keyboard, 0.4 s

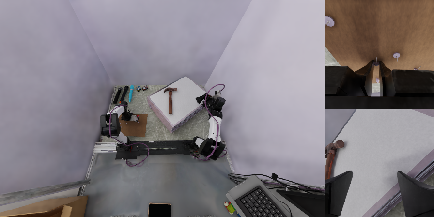R 357 725 520, -18 33 93, 85 52 -2, 87. L -350 958 426, 4 100 -1, -16 0 -99, 10. Camera 977, 2 86 51, 100 -3 0

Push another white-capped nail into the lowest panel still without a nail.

L> a1 r20 w4 i1 q24 x7
